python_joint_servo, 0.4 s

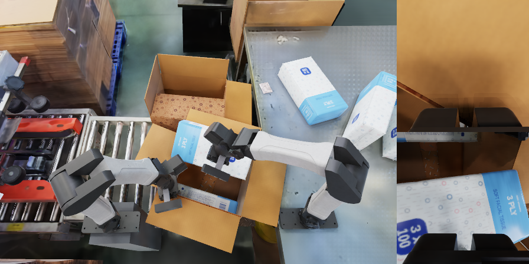R joints 58 99 69 -35 9 -103, 276 -37 419, 35 27 -90, 28 88 38, 0. L joints -56 93 34 -25 6 114, 165 148 278, -2 -16 -99, -18 97 -15, 0. Camera -122 46 1212, 48 -1 -88, -2 -100 0
right.servo_j([1.014, 1.727, 1.205, -0.614, 0.156, -1.800])
right.gripper.move(0.000)
left.servo_j([-0.972, 1.619, 0.600, -0.430, 0.106, 1.984])
left.gripper.move(0.000)

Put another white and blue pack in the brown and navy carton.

right.servo_j([1.080, 1.778, 1.106, -0.503, 0.192, -1.696])
left.servo_j([-0.961, 1.662, 0.565, -0.438, 0.132, 1.987])
